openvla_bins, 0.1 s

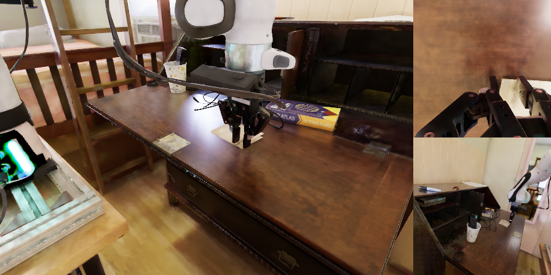R 83 6 547, 1 88 48, -70 -34 63, 25. Camera 284, -2 -88 -48

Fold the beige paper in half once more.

126 114 122 128 128 128 200
